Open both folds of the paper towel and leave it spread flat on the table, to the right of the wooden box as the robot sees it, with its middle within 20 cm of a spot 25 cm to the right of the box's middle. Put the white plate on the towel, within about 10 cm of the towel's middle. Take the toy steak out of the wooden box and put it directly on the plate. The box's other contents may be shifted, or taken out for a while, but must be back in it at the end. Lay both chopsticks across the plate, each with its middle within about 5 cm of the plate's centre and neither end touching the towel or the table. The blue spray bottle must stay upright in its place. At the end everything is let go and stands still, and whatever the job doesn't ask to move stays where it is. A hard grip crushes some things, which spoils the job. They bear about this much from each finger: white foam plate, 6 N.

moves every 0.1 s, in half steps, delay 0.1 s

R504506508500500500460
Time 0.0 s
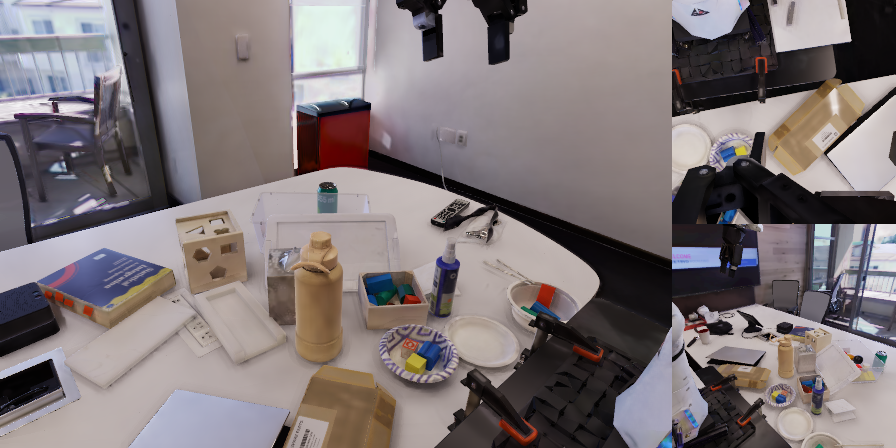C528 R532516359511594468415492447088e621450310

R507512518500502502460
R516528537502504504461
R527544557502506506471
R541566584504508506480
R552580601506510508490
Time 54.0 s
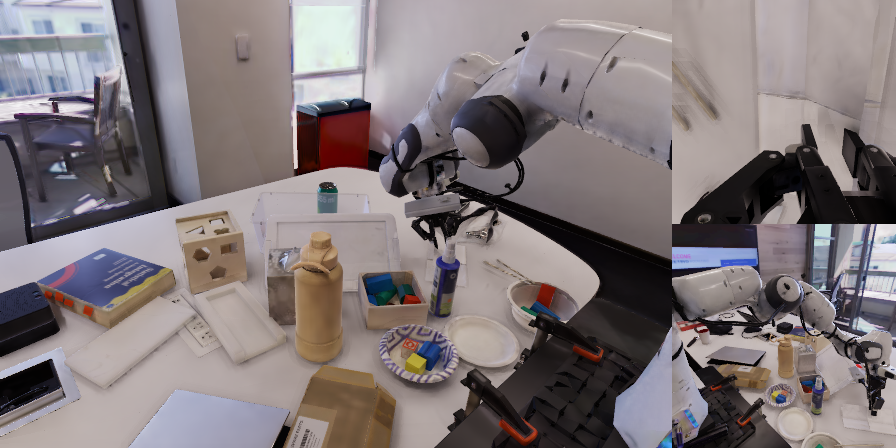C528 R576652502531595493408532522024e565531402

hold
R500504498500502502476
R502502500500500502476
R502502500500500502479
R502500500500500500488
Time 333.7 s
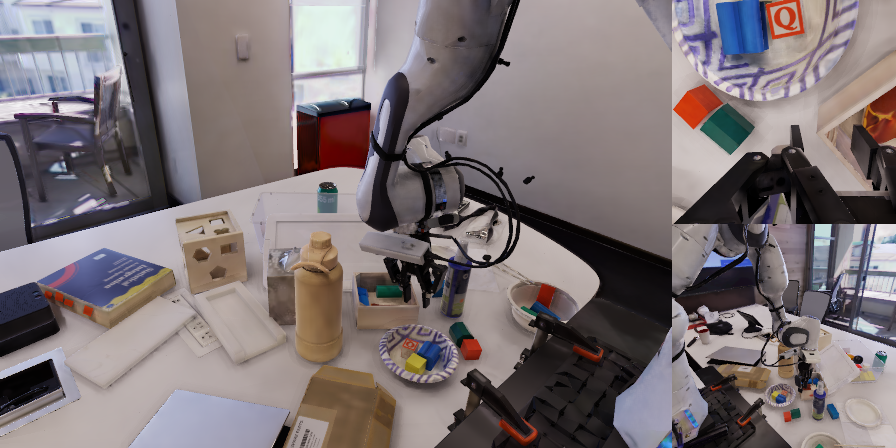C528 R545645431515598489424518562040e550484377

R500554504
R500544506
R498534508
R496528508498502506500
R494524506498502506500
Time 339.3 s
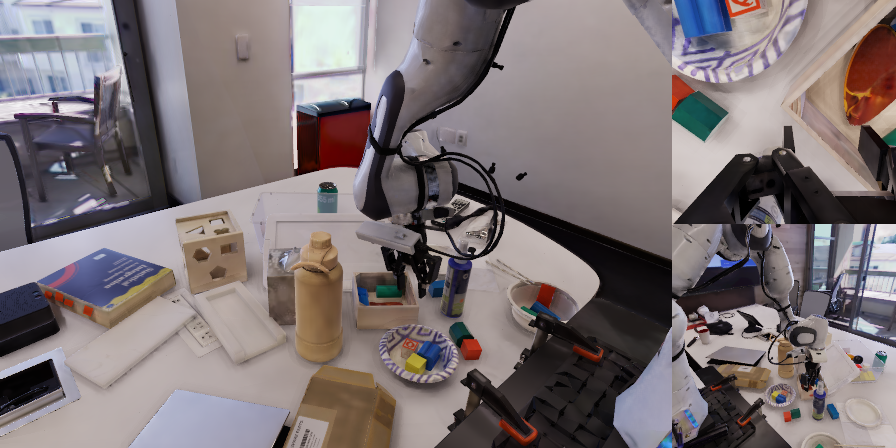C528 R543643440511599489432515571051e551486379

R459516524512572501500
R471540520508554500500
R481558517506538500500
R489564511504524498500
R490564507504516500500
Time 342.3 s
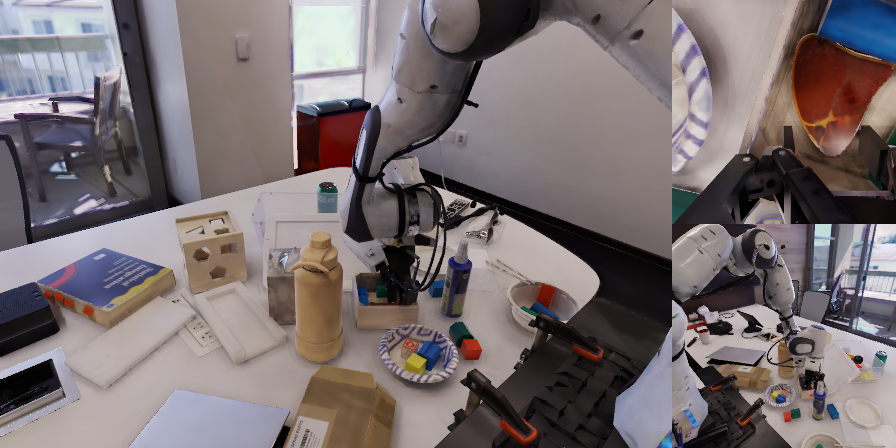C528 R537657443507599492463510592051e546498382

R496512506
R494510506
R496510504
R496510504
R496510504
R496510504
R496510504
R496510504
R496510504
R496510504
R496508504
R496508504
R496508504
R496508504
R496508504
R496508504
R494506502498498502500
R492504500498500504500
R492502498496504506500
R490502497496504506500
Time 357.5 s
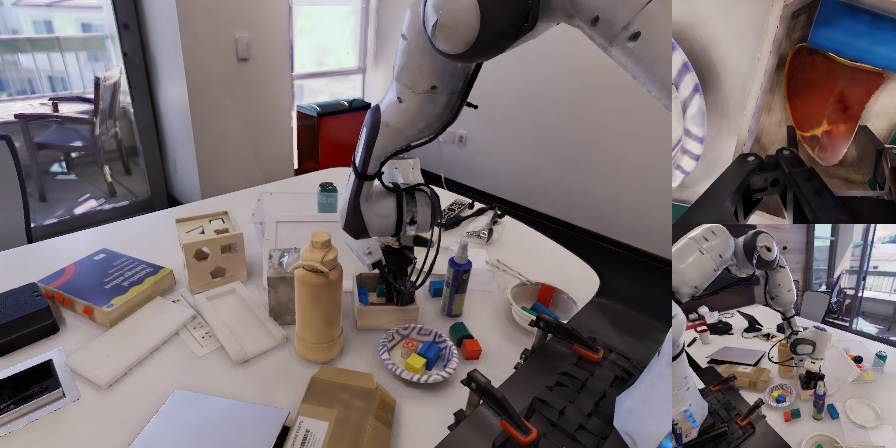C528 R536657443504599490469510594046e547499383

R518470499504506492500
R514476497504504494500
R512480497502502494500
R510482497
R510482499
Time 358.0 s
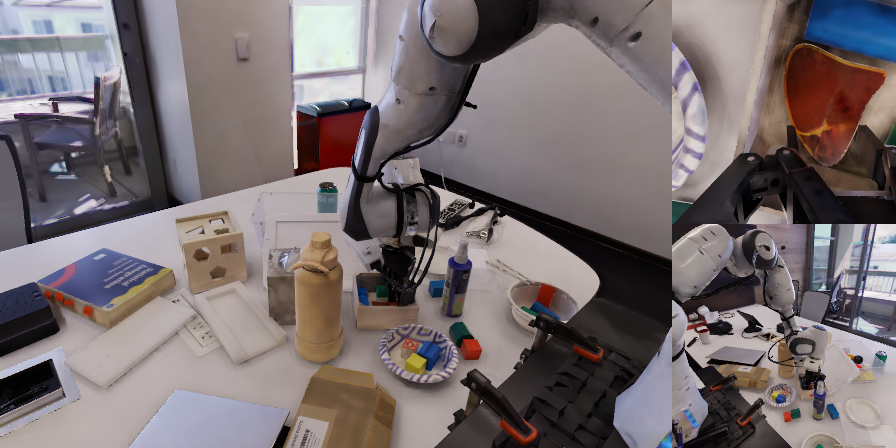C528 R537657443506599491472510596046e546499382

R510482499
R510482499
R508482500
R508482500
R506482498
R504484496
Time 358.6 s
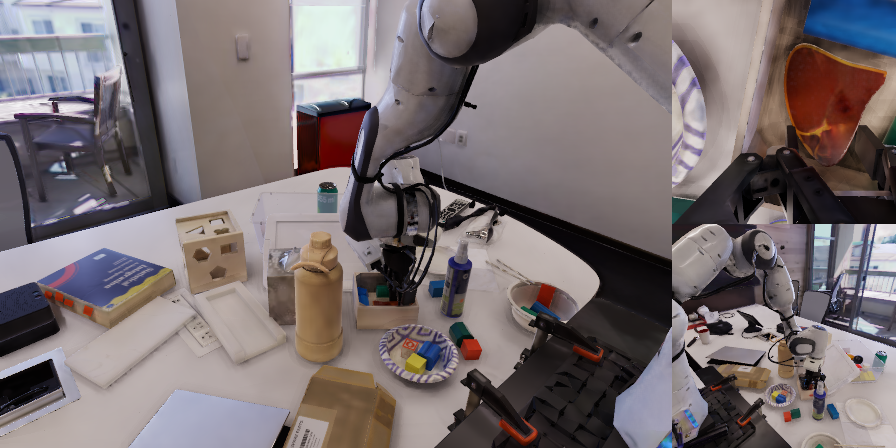C528 R538657444507599492473509596046e545499382

R502486494
R500488496
R500490496
R500490496
R500494496
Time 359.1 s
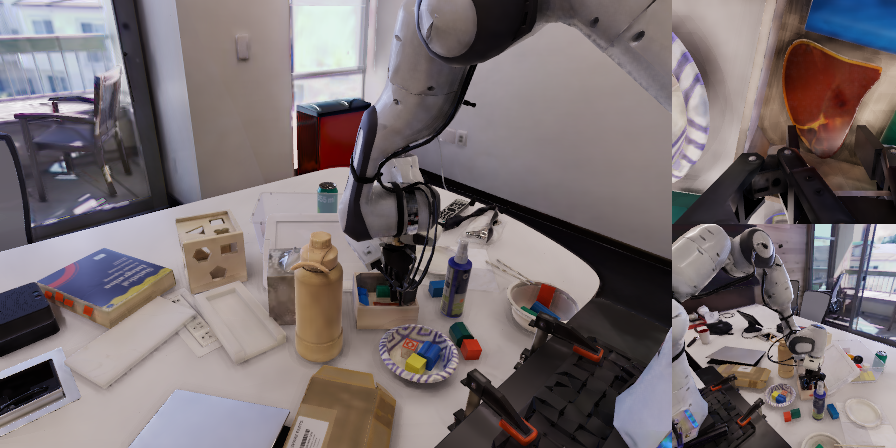C528 R538656443508599493472509596045e544498380

R500496498
hold
hold
hold
hold
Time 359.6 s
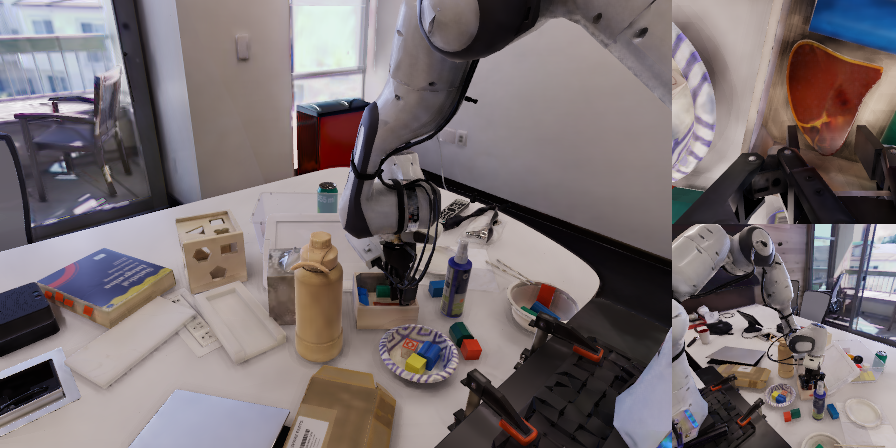C528 R538654443508599492472510596045e545497380

hold
R498504500
R496504500
R496504500
R496504500
R496502500
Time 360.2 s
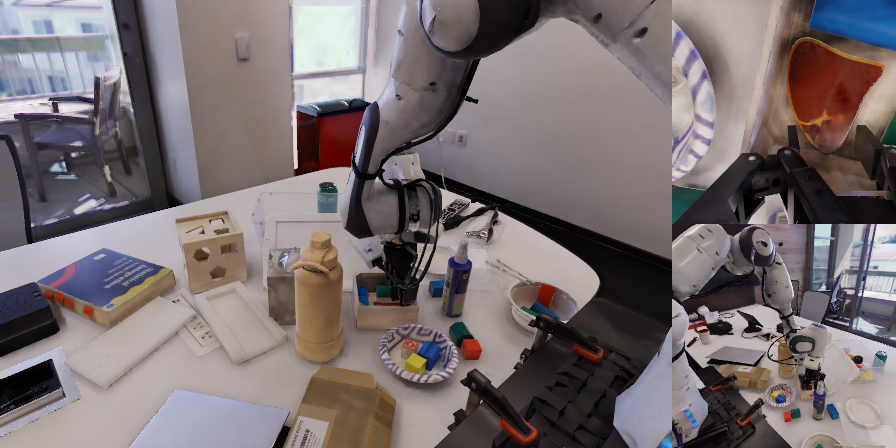C528 R538655443508599492473510596045e545497380

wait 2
R498502504
R500502504
R500494504
R498488504
R498468502
R500448502
R506430494498488500500
R515418481496476498500
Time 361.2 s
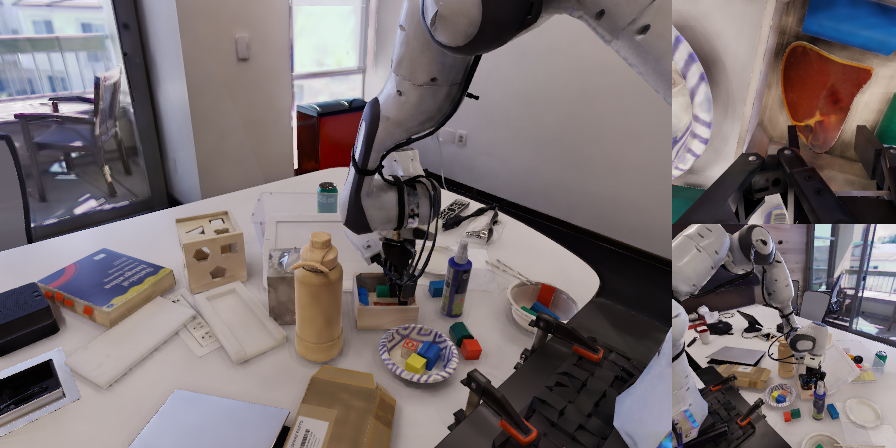C528 R537652444507599492472509595045e546495380

R526422460492450498500
R535432446488428499500
R540456434486420499500
R544474427486418499500
R536502434488434499500
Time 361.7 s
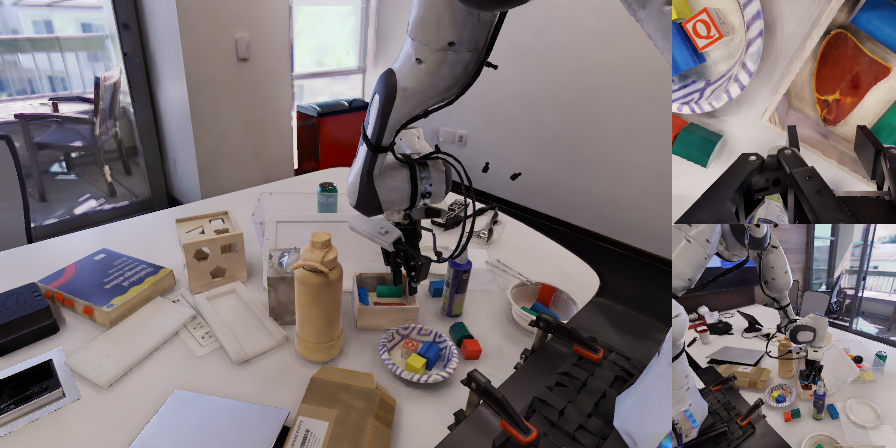C528 R541642440511599490442514580045e550486378

R531520444492450500500
R522540463496470502500
R519552477500482502500
R516556491502490502500
R516558497502494500500
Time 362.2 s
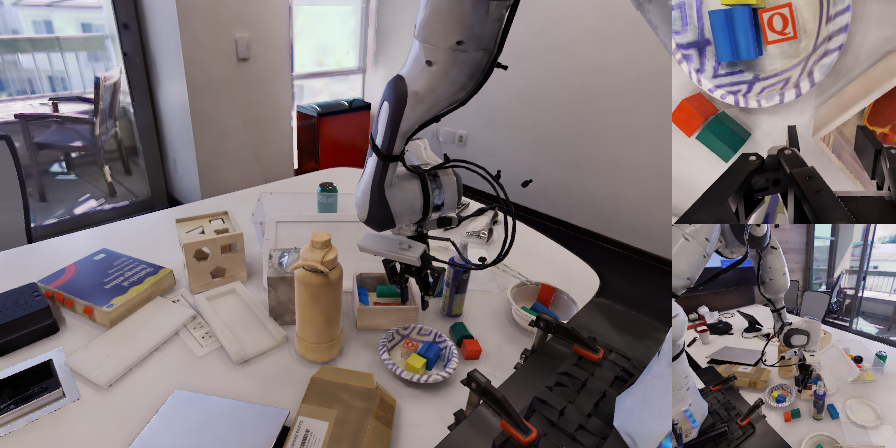C528 R544646431513598487425518564045e551485378

R512554501
R506548508
R501542512
R501536512
R501530512
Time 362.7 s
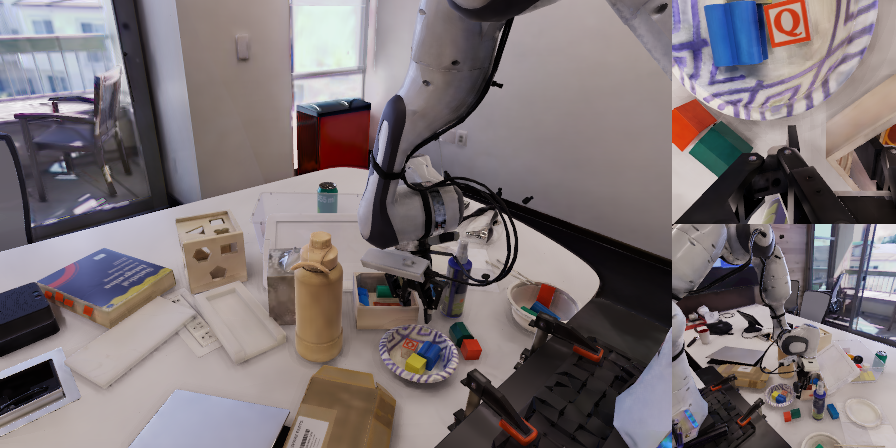C528 R546653429514598487425519563045e550489381

R501526510
R501520510
R501516510
R501514510
R501514510
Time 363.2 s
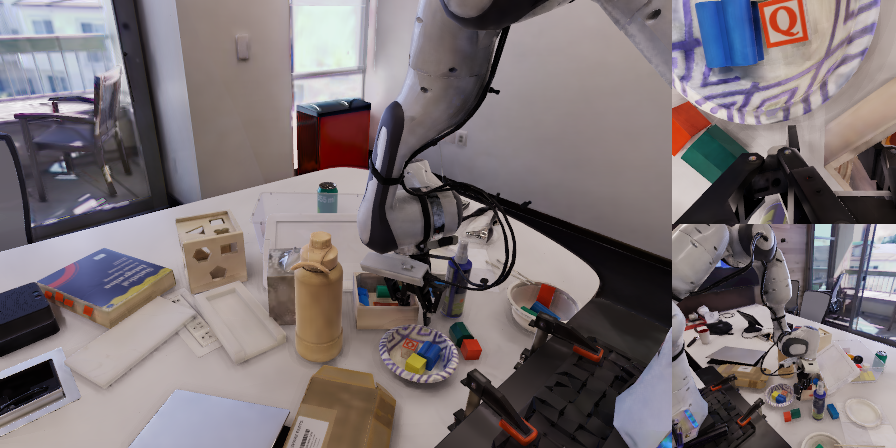C528 R546655430514598487424519563045e550491382

R502512508
R502510504
R500506502
hold
hold
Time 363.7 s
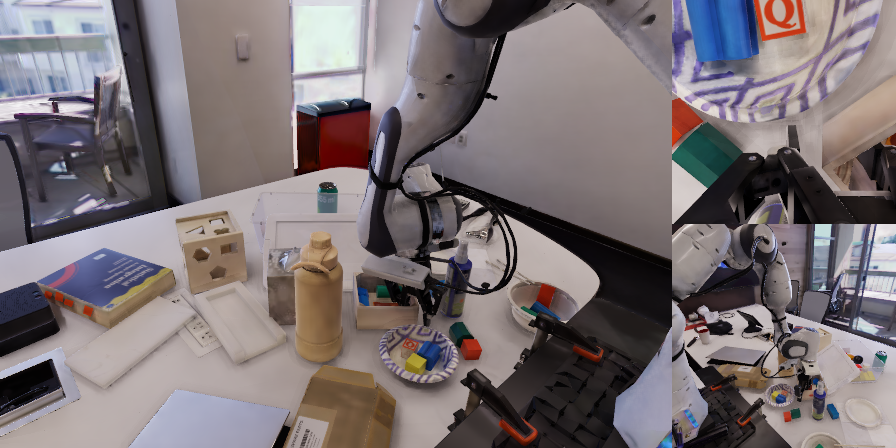C528 R546657431513598488424518562045e549493382

R498496500
R500496498
R500496498
R500496498
R500496498
R500496498
R500496498
R500496498500500500509
R500496500500500500509
R498498502500500500507
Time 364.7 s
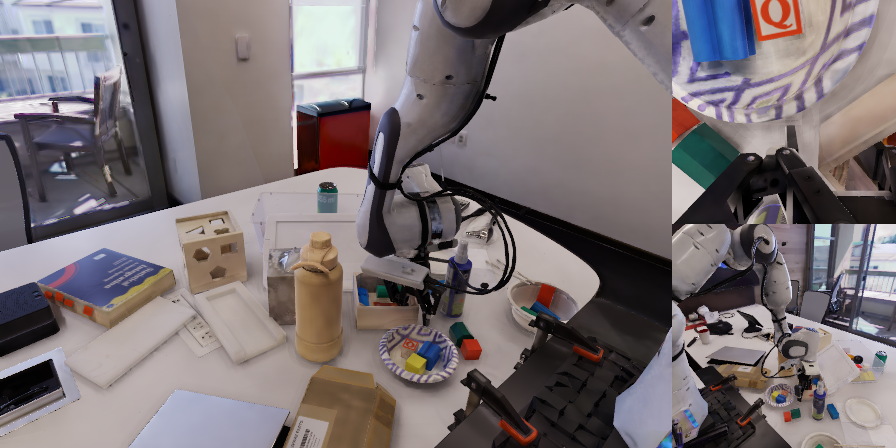C528 R546657431513598488424518562051e549493382

R496498504
R494498506
R494498508
R497498510
R499500510
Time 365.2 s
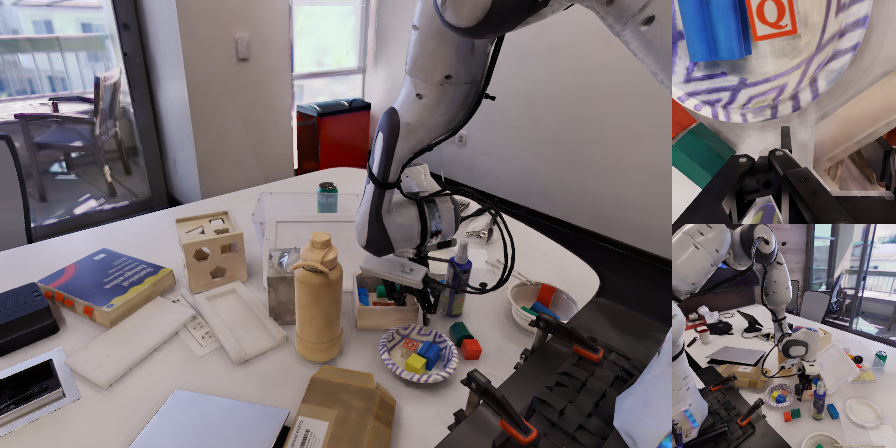C528 R545657431513599489423517562054e549493382

R501500510
R502500508
R502502506
R504502504
R504502502
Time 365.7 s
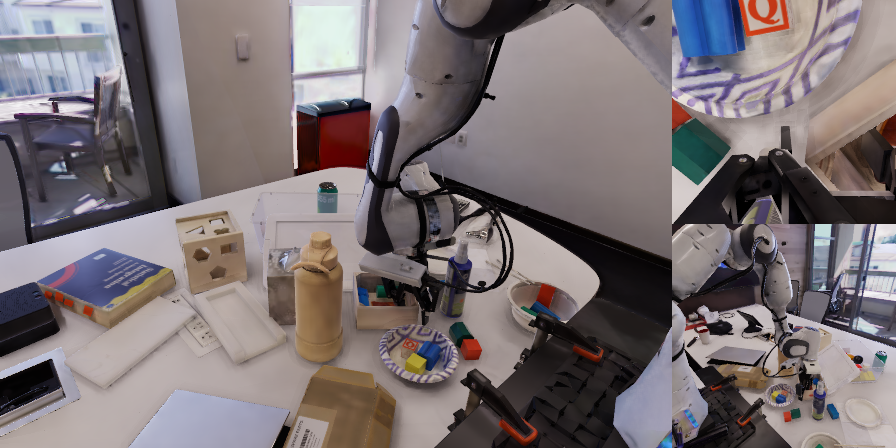C528 R545656433513599490423516562054e549493382

R504502502
R502504502
hold
R500504500
R502504500
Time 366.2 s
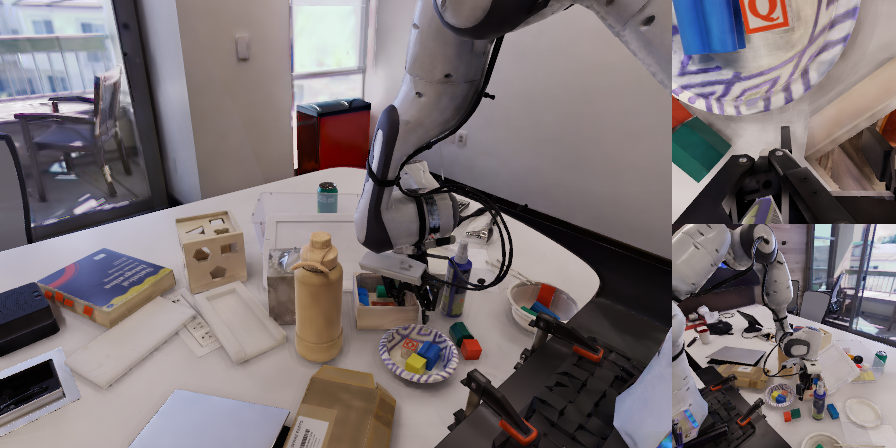C528 R545656433513598488424517562054e549493382

R502504500
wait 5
R498500500
R496500500
R496500500
R494500500
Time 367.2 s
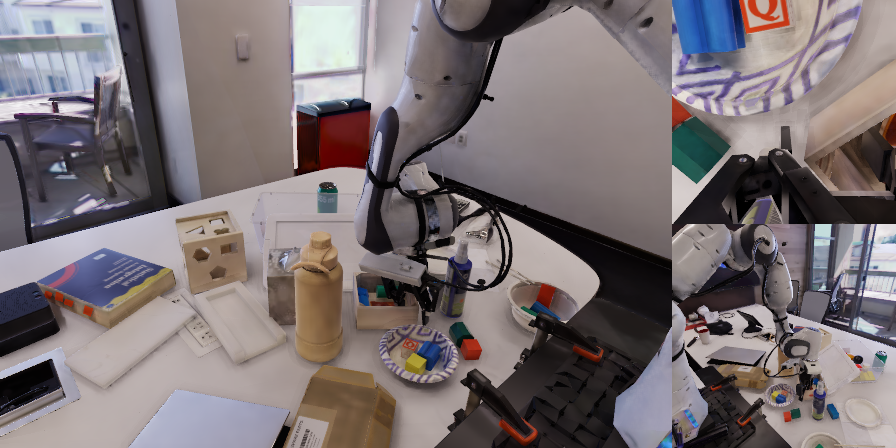C528 R545657433513598488423518562054e549494383

R494500500
R496500498
R498496498
R500492496
R500474496
R502456494
R502430496
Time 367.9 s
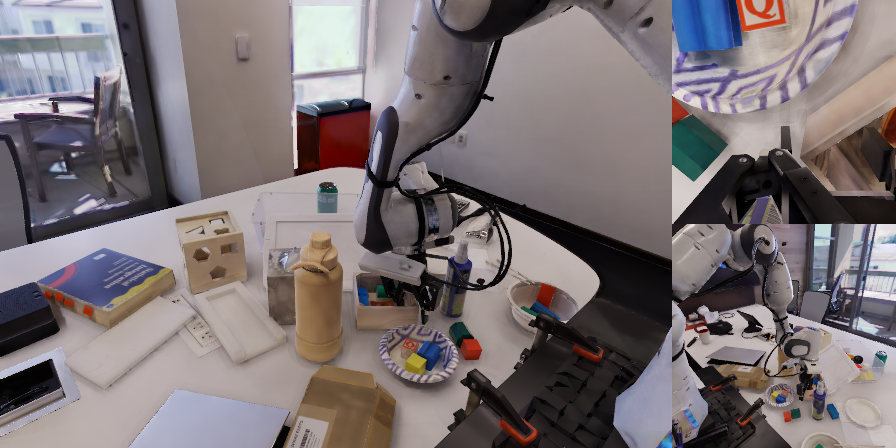C528 R545656434513598489423517561054e549493382

R500406496
R496402498502516500492
R494404500502530500492
R488428505506556500494
R483450511510574497500
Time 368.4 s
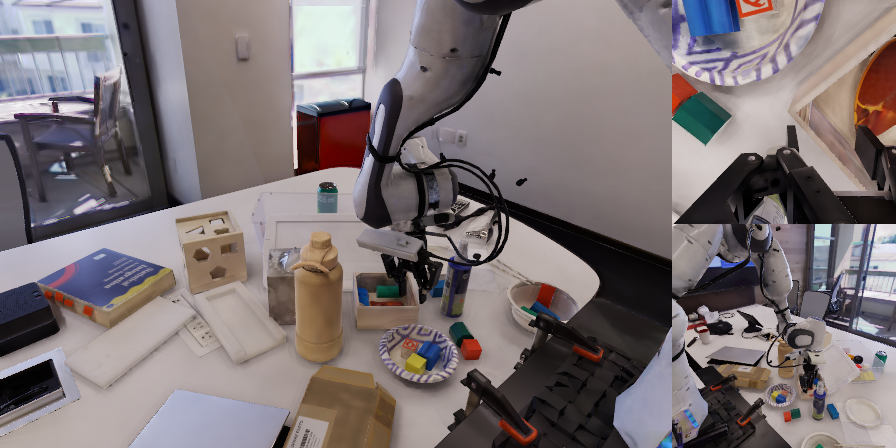C528 R544644438513599490428517567046e550487379

R477476513512590497500
R471496518514598497500
R471516518512586499500
R475534521510572499500
R487552515506548498500
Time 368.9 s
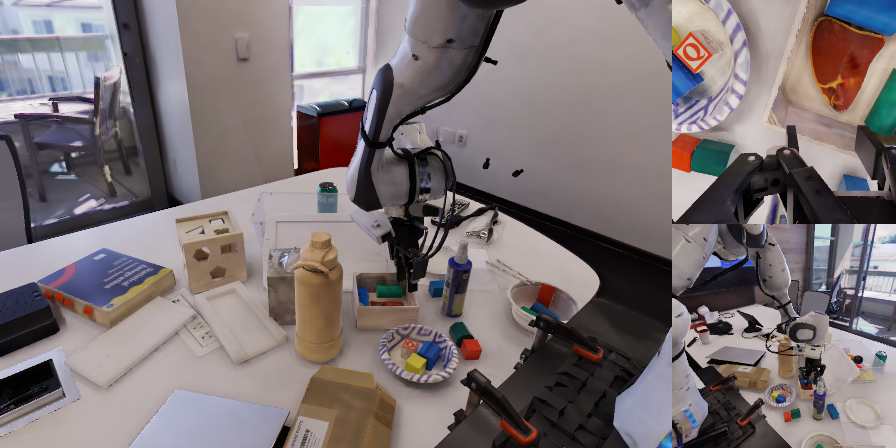C528 R540640442509599491470511595046e548486376

R493562512504530498500
R496562508502518500500
R494560506502512500500
R492548506502508502500
R490540507504508504500
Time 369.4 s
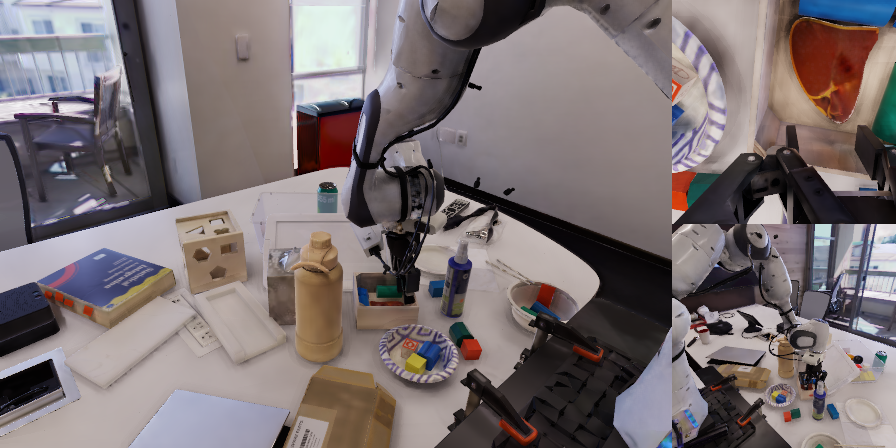C528 R541650443511599491484511598046e544494378

R488528509504508506500
R490520507504508506500
R490512507504506506500
R490508505504506506500
R488504505502506506500
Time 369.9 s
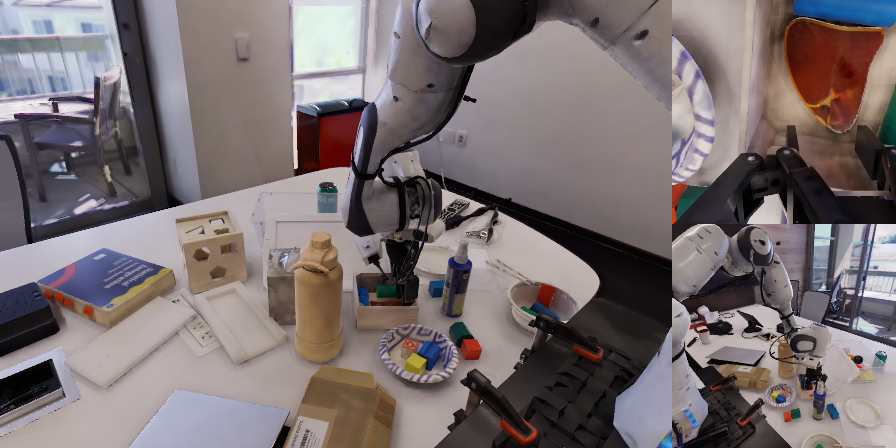C528 R541654443511599491485511598046e543497379

R490504503502506504500
R490504503502506504500
R492504500502506504500
R492506500502506504500
R496504500
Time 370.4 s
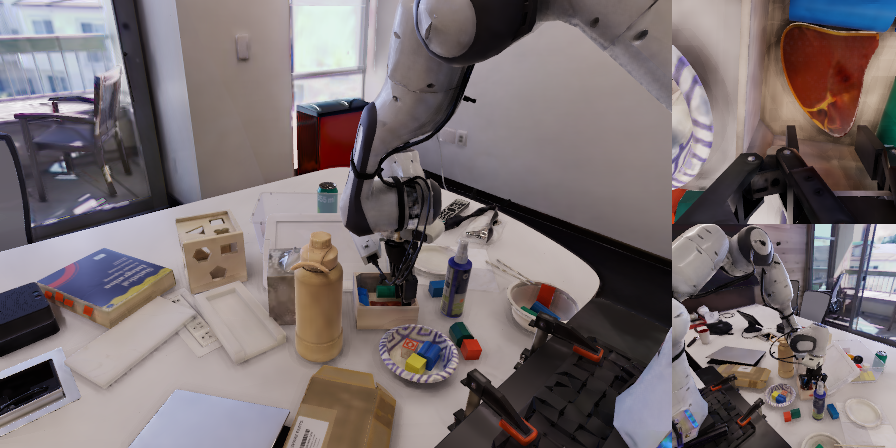C528 R540654444510599491486510598046e544497379

hold
hold
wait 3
R500500500500502500500
R500500500500504500500
R500504500502508498500
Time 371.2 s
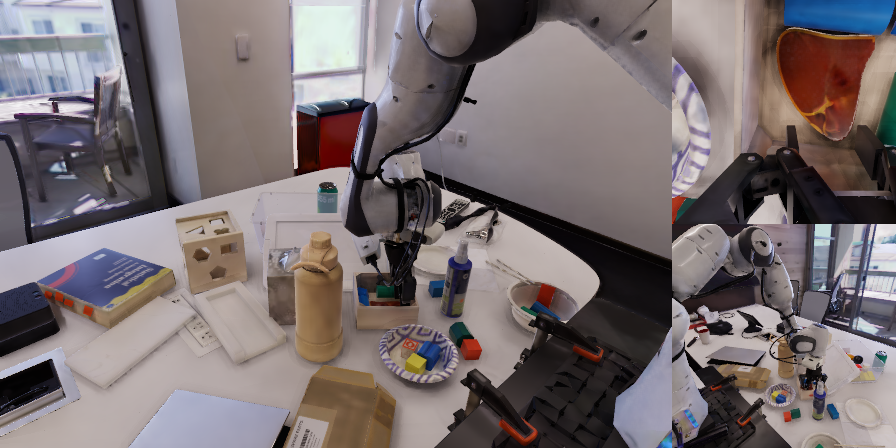C528 R539654444508599492488509599046e544498380

R500506500502512498500
R500510500502510498500
R500512500502506498500
R498514502
R498514502
